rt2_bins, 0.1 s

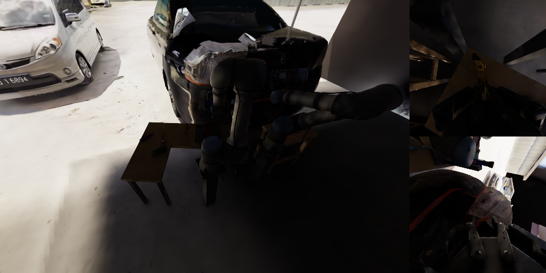R 362 -235 968, 79 52 -32, 6 45 89, 42. L 210 -83 549, -34 -2 -94, -7 100 1, 9. Camera -509 482 1448, 66 -24 -71, -35 -94 0

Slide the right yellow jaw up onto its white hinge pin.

0 128 128 128 128 128 128 133 128 127 131 128 128 128 255
